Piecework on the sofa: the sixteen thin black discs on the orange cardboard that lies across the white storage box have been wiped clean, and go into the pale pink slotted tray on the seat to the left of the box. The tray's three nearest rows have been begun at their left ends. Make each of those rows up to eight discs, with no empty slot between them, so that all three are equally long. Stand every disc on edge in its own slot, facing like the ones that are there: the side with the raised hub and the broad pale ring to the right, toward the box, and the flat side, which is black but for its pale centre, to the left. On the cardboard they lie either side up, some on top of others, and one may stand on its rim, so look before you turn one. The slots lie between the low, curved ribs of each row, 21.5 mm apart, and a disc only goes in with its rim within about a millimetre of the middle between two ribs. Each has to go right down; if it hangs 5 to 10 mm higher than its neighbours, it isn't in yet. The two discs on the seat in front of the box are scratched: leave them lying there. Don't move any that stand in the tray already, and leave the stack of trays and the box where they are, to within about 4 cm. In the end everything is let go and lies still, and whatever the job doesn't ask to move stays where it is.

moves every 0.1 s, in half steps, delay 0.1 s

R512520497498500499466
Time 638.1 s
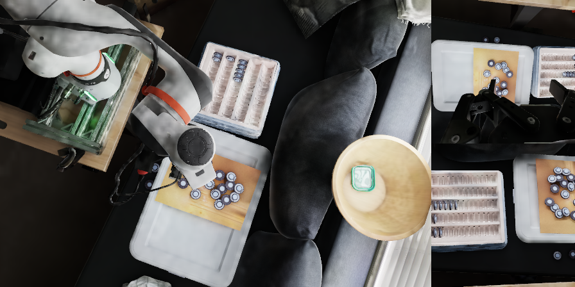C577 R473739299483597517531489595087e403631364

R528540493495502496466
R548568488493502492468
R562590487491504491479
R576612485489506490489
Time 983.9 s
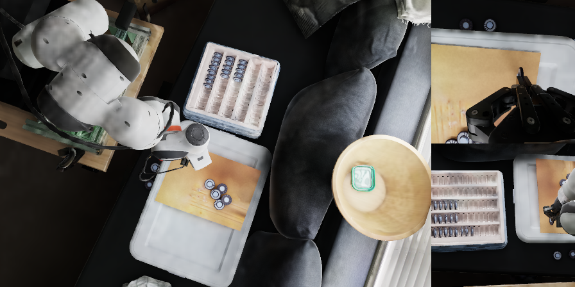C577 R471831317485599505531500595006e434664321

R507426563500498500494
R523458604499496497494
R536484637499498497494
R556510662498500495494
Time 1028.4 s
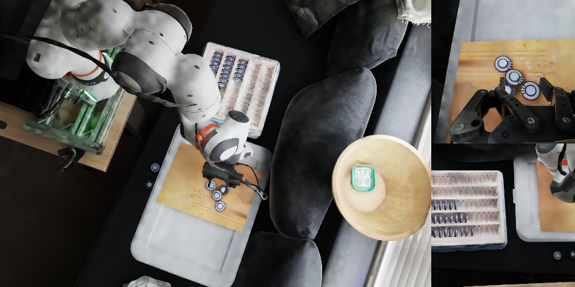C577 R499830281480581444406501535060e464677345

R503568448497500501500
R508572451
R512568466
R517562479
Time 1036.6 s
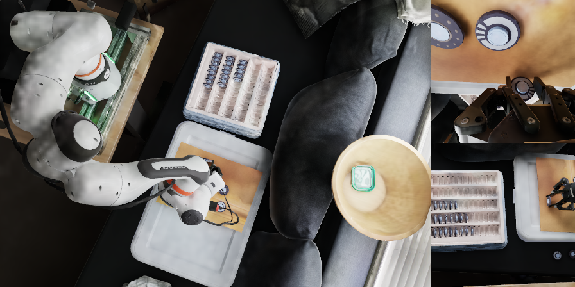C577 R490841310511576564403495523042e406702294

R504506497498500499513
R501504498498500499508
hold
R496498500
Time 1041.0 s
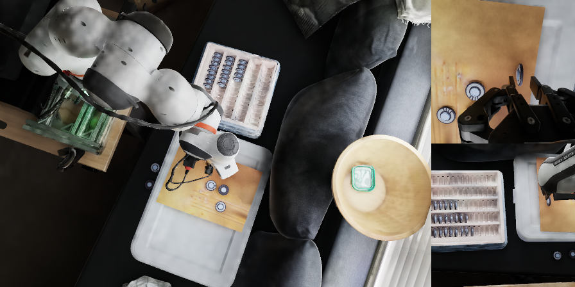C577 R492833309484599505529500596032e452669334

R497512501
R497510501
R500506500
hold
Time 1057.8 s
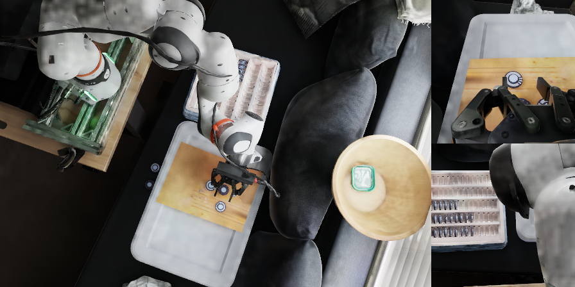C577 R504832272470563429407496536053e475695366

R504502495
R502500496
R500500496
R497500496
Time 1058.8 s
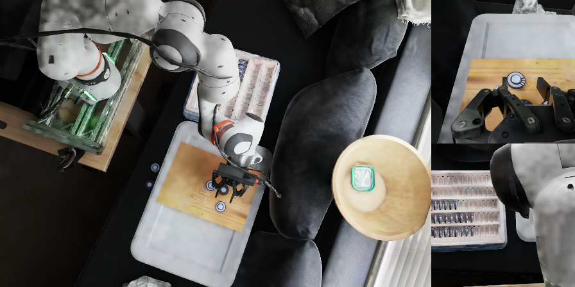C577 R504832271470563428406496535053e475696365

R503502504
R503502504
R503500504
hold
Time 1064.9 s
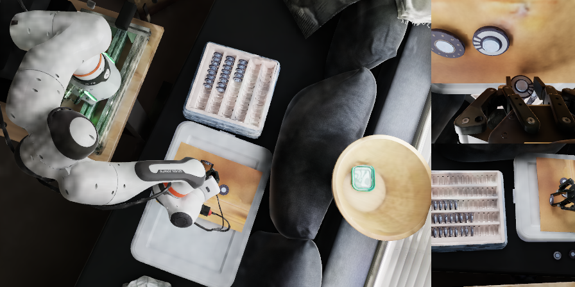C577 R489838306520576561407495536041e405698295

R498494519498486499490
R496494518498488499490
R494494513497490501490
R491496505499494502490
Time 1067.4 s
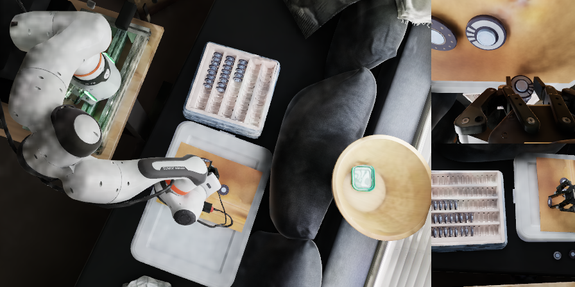C577 R488839309516577562405495530046e408697295

R511514496499500497508
R505510498
R503504499
hold
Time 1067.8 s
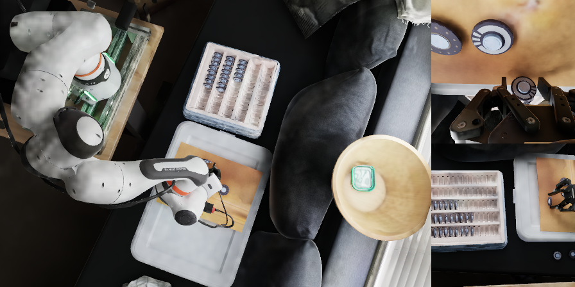C577 R490841309517576562405496531055e408699295

hold
R498496499
R498496499
R498496499
R496478498
R497458496
R494428495
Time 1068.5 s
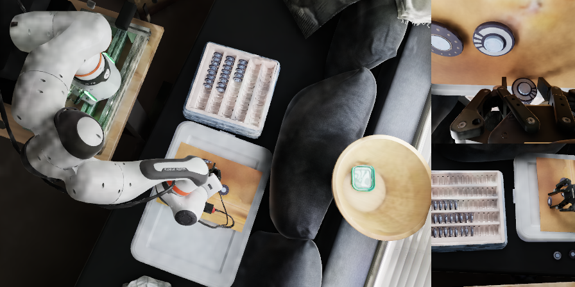C577 R490841308517577562405496530055e408698295

R491402496501502503500
R486396502501510512500
R481398507499520521500
R481424516493538539500
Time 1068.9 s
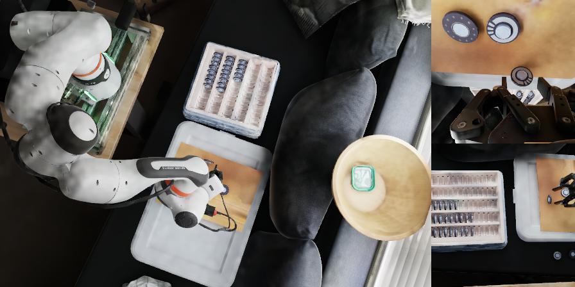C577 R491832305517578560405497532055e407692297

R483446521489550550500
R489470523482564560500
R491486520478570565500
R490490515473574565500
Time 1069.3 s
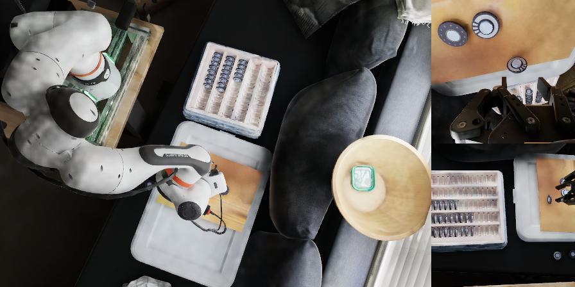C577 R491826306513584552418480553055e412681301

R490488511471576561500
R489484508469578556500
R487482505469580552500
R487482505466582548477
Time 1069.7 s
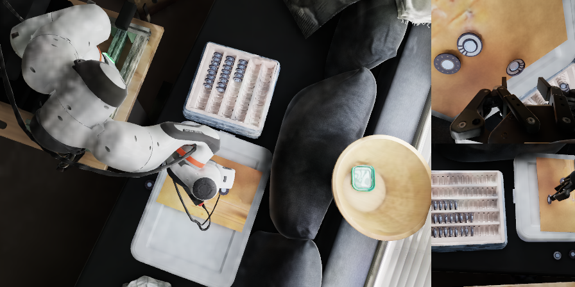C577 R493827308502593537449469581055e428672312

R487482505465584545477
R488484507463584540480
R489484508461586535490
R487488509461580530500
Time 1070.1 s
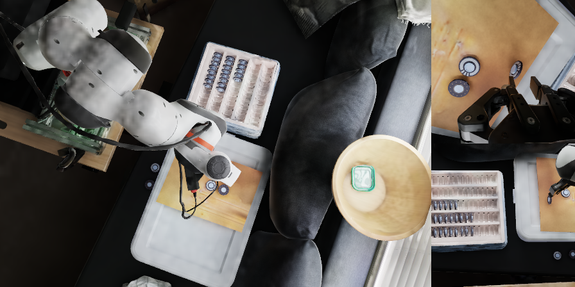C577 R493827308492598520490479597032e442667325

R485494508463576527500
R483504507471560519500
R481514507479546512500
R476526504490530506500
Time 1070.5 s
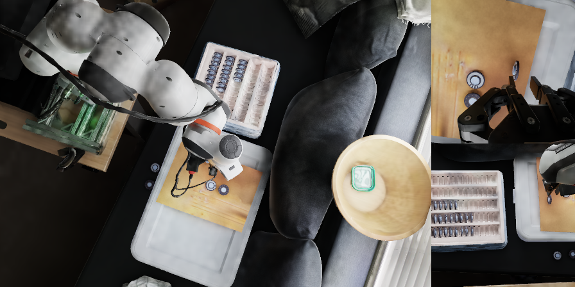C577 R494827309484599505523499597032e452666337

R471538500496518503500
R471542500502512501500
R475542501502510501500
R480534504502510501500e512522493
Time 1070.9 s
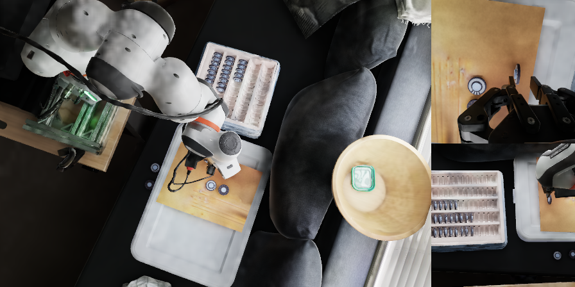C577 R493831309483599504527501596032e454667339

R486526502502510501500
R488516501502508501500
R492510498502506501500
R494508499502506501500
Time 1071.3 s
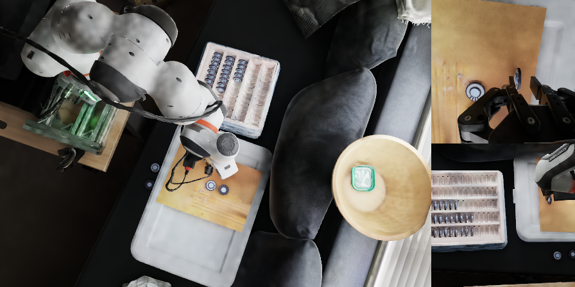C577 R491833309484599504528500596032e455669338

R494508499502506501500
R491508500502506501500
R491508500
R493506501
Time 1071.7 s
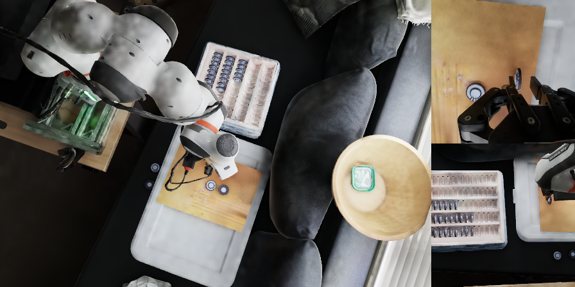C577 R491834309484599505530500595032e455670338

R497504501
hold
hold
hold
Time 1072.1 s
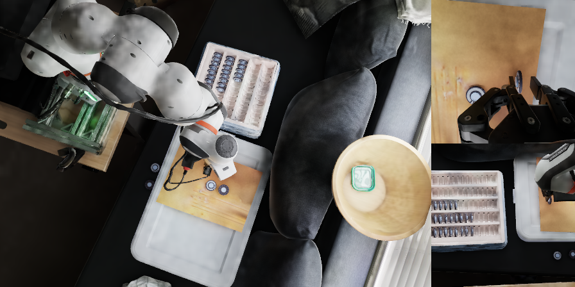C577 R490834309483598506531500595032e456670338

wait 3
R505500498
R512502494
R512502494
R508502497
hold
hold
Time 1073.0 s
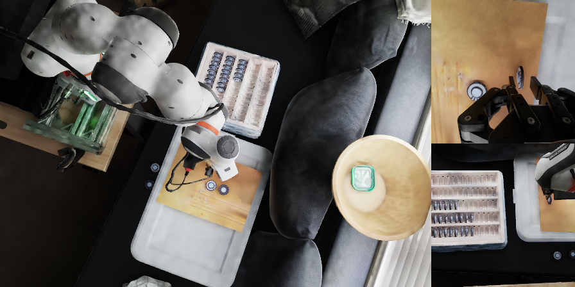C577 R492834308484599505531500595032e456671338

R498502504501500503468
R498500504501500503468
R498500504501500503470
R499498502501500503481
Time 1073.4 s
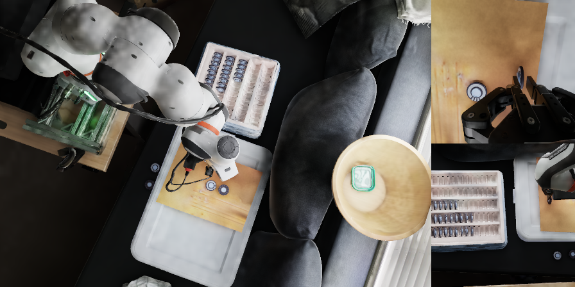C577 R492835308484599505531500595014e456671338

R500498500500500500491
R500498500500500500495
R498500499500500500495
R498500499500500500495
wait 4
R498484499
R498468499
R500442504
R502418510
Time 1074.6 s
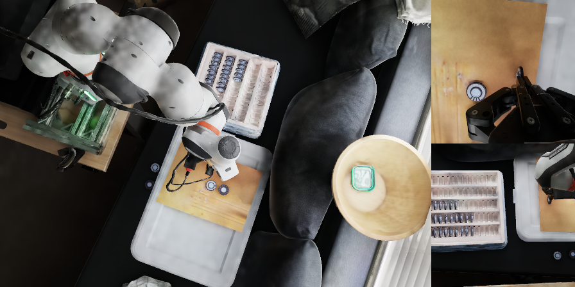C577 R492834308483598505530500595006e456670338

R508414539499500497495
R513420570498500495495
R523450619497502492495
R531480657497504492495
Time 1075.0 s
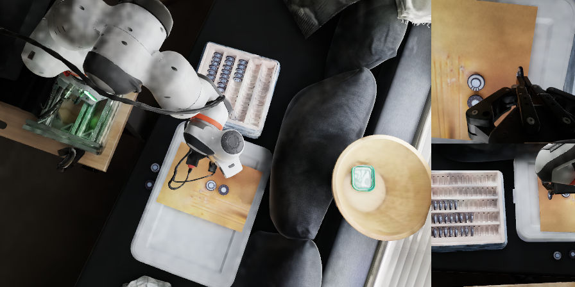C577 R495825312484599505529500596006e454664342

R541504679496504489495
R544518687495504487495
R545524683494506484495
R548528678494506484495
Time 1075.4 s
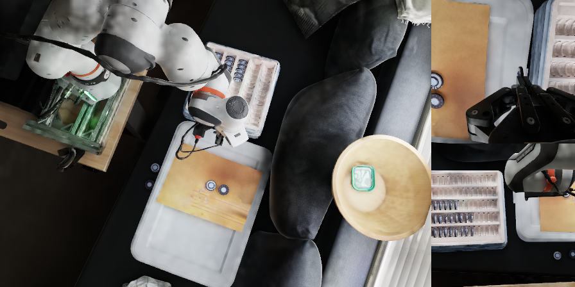C577 R504826341489599503528500596006e458663356

R549532672494506484495
R551534671496506485495
R551536662495506487495
R553540654497506488495
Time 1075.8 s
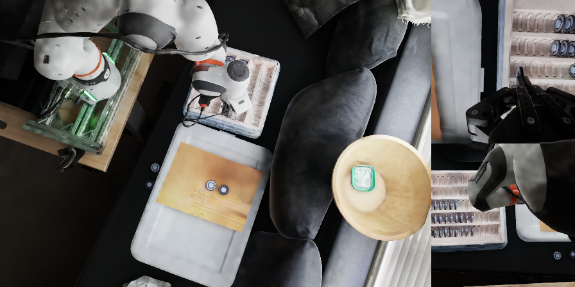C577 R510830365494600502528500596006e463665369

R553544636496506489495
R552548618497506492495
R546552593496506494495
R543556576496506494495
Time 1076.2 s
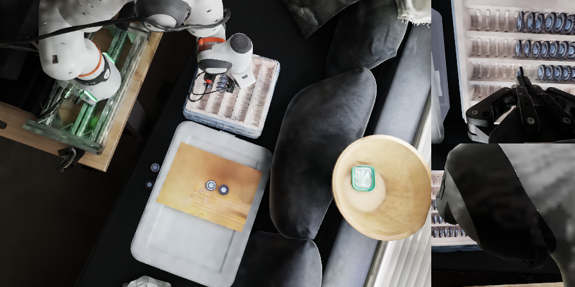C577 R516836390498600501528500596006e467672383

R536556550498506495495
R527556535497506496495
R522548515497506496495
R516540503497506496495
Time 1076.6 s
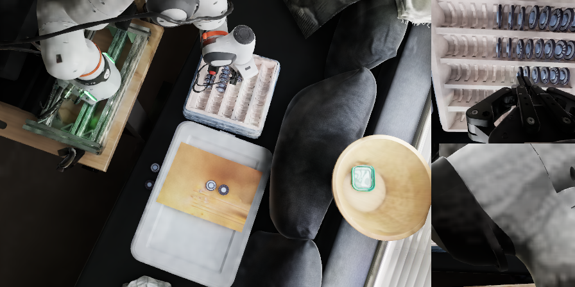C577 R519842397498600501528500596006e469678389

R514528498498506495495
R512516497500506496495
R512508499500506496495
R511504501500506496495
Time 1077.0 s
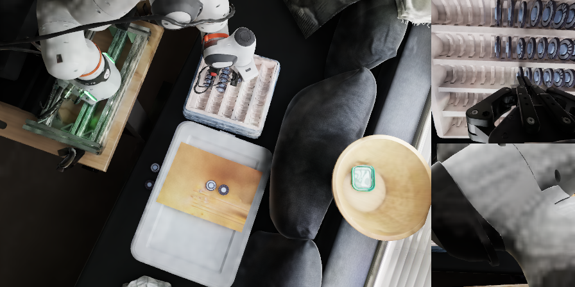C577 R520847397498600500528501596006e471682390

R509502500500506496495
R507502499500506496495
R504502500
hold
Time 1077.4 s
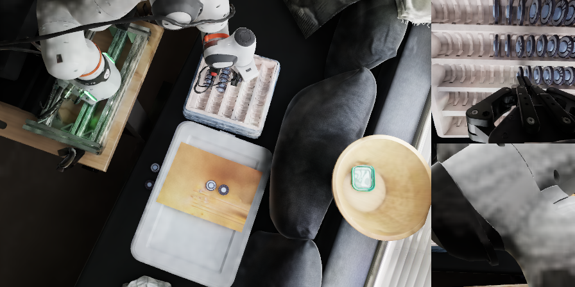C577 R520847397499600500530500595006e471683390

hold
hold
hold
hold
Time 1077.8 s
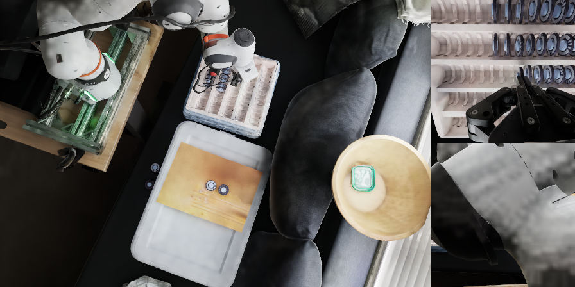C577 R521847397500600500531500595006e471683390

hold
R501504498
R504510497
R504510497
R503508499
R503506499
R504502500
R504502500
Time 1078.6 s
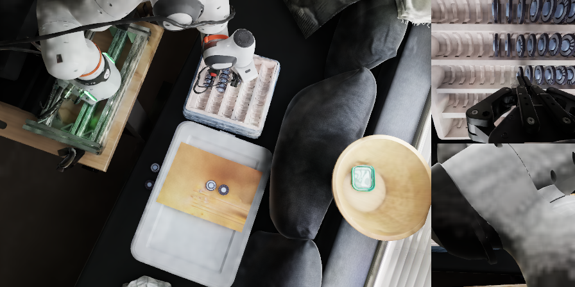C577 R521848397500600500531500595006e471684390

R504502500
hold
hold
hold
hold
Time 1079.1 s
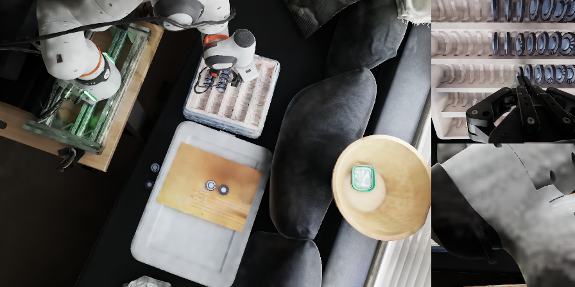C577 R521848397500600500531500595006e471684390

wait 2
R498502499
R498506499
R498510499
R500512500
R500512500
R502512501
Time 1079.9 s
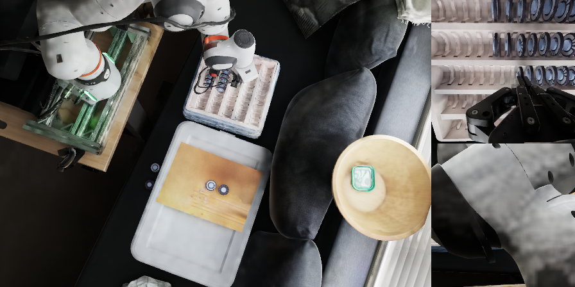C577 R521850397500600500531500595006e472685390

R502512501499500502495
R502512501
R502514501
R500514500
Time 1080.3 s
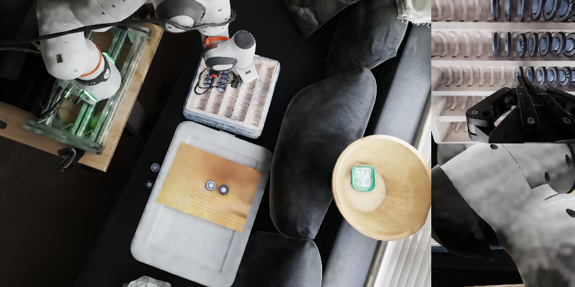C577 R521851397499600500531500595006e472687390

R500516500
R500518500
R500514500
R502508501
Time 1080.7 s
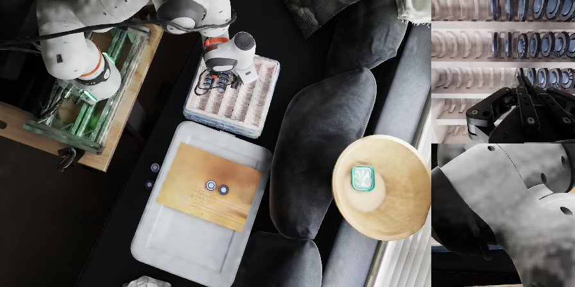C577 R521854397499600500531501595006e473689390

R502504501
hold
hold
R502502501499500502514
R502502501499500502506
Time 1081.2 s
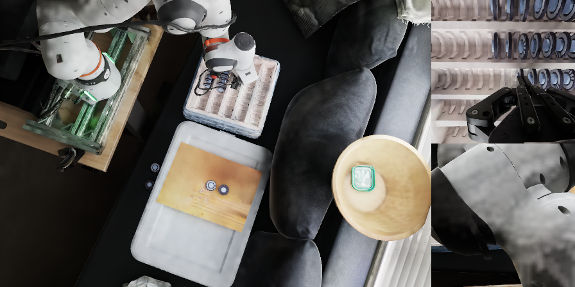C577 R521854397499600500531501595006e473689390

R502502501499500502505
hold
hold
R496498500
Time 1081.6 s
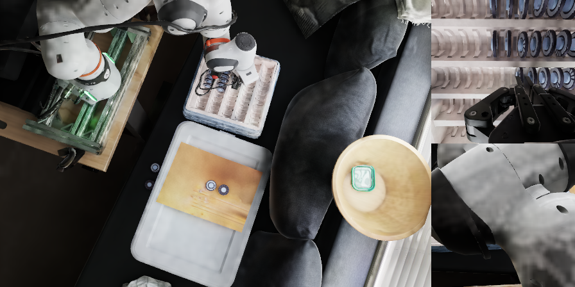C577 R522854397499600500531501595011e473690390

R496498500
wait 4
R498488499
R498480499
R498462499
R497446496
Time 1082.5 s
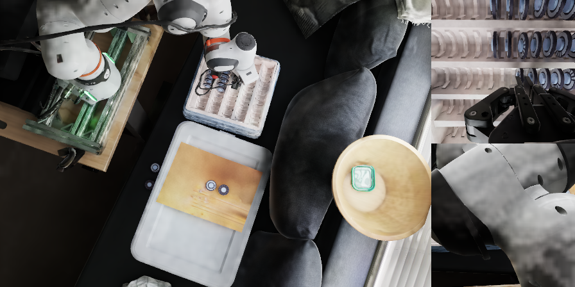C577 R522854397498600499531501595011e473689390

R492430476504512497500
R483420456507524495500
R472420420512544488500
R465424392517558484500
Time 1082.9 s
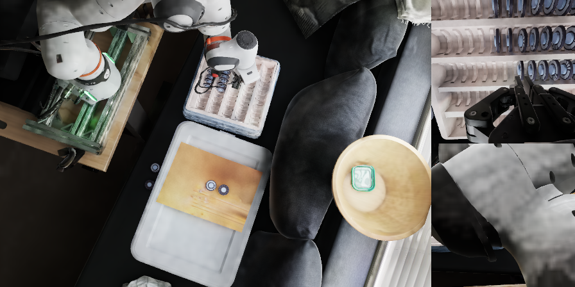C577 R522846392501600500540500592011e471683385

R457434367525574481500
R454442351528584478500
R455442348530586479540
R459442350532586480540
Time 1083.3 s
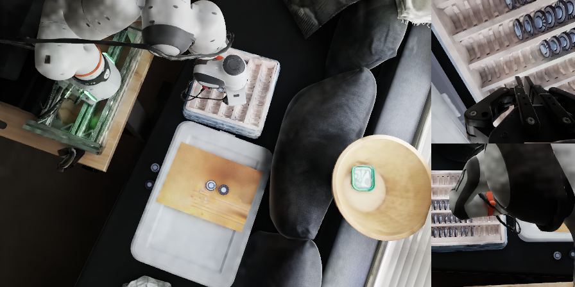C577 R518841373510599508567488573012e469678366

R464440357534584481540
R469438361535584481530
R472438365538582485520
R474440364538580485510
